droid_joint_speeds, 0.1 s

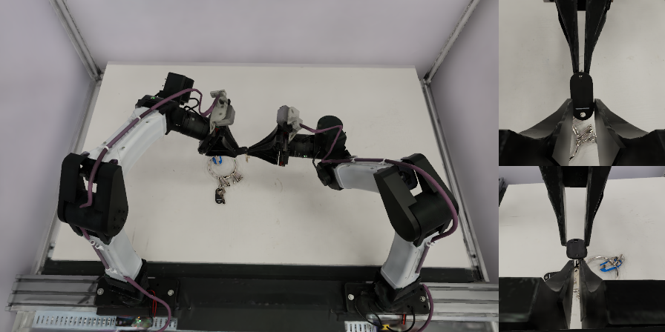R joints 28 104 49 56 -58 2, 322 27 179, 8 100 -1, 100 -8 -1, 2. L joints -16 100 78 -40 63 57, 325 73 180, -8 -90 -43, -100 8 3, 21. Camera -171 21 956, 50 1 -87, 2 -100 0

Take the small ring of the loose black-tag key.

[0.03, -0.05, -0.07, 0.04, 0.03, -0.52, 1.00, 0.00, 0.02, 0.00, -0.01, 0.01, 0.01, 0.82]
